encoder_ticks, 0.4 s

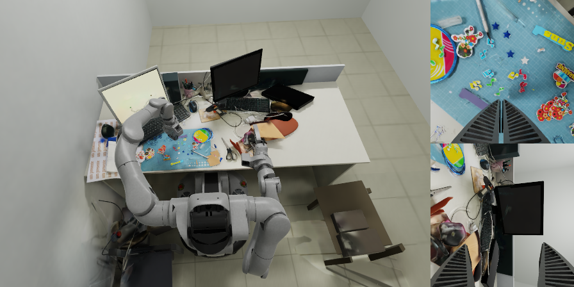R joints -126 13 10 -168 -82 16 56, 439 -240 286, 94 2 -33, 33 2 94, 119. L joints -14 27 133 -58 -17 -24 -60, 590 226 40, 0 0 -100, -69 73 0, 3. Camera -189 -26 1308, 50 -1 -87, -4 -100 -2
613,2195,2166,132,1114,2229,2682,119,1889,2357,3562,1390,1859,1778,1370,3

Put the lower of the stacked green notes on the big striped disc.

613,2195,2166,132,1114,2229,2682,119,1896,2316,3566,1463,2027,1501,1470,17
